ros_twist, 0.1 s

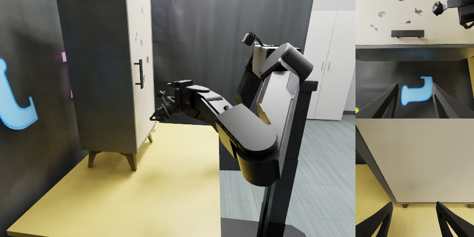R 524 -105 301, 90 1 -43, 0 -100 -2, 64. L 395 123 493, 79 -61 1, 1 0 -100, 49. Camera 242 985 698, 13 -93 -34, -99 -14 0

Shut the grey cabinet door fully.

right_twist: {linear: {x: -0.024, y: 0.002, z: 0.041}, angular: {x: 0.04, y: -0.07, z: 0.01}}
right_gripper: {position: 0.064}
left_twist: {linear: {x: 0.000, y: 0.000, z: 0.000}, angular: {x: 0.00, y: 0.00, z: 0.00}}
left_gripper: {position: 0.050}
